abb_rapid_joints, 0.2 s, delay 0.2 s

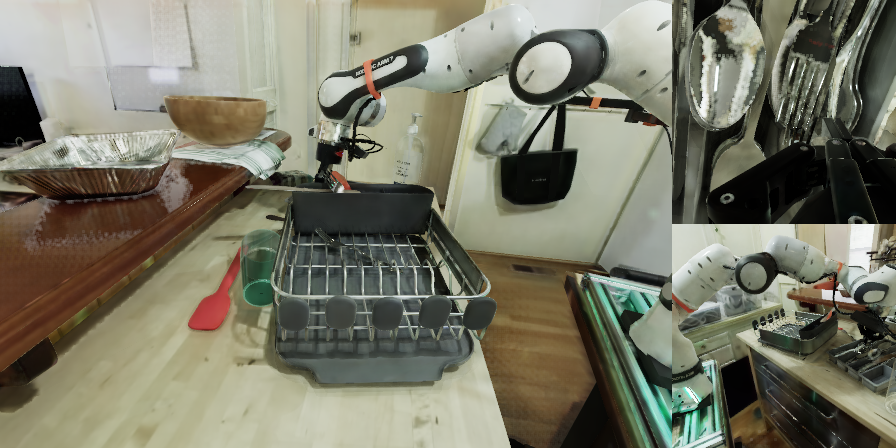R joints -16 59 1 -57 17 114 -36, 768 -144 44, 6 27 -96, -23 94 25, 2. Camera 387 614 397, 36 -82 -44, -91 -41 3
MoveAbsJ [-16.0,58.7,1.0,-57.1,17.0,114.4,-35.8], vmax, fine, tool0;
g_MoveTo 2.2;

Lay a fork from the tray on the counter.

MoveAbsJ [-16.0,57.2,0.9,-56.2,17.0,112.0,-35.0], vmax, fine, tool0;
g_MoveTo 0.0;
